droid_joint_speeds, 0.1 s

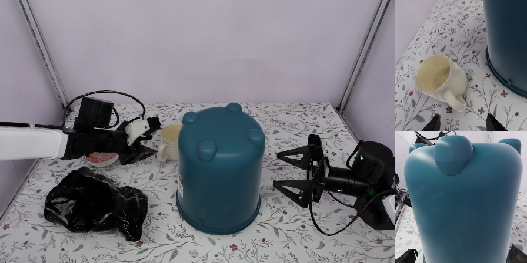R joints 15 80 17 58 -58 -2, 254 -181 175, 30 95 -4, 95 -30 -2, 94. L joints -24 95 55 1 24 42, 382 154 138, 50 -66 -56, -86 -35 -36, 47. Camera -172 4 651, 77 2 -64, 1 -100 -1

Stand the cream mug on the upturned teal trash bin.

[0.00, 0.00, 0.00, 0.00, 0.00, 0.00, 0.00, -0.10, 0.02, -0.12, 0.08, -0.41, -0.66, 0.51]
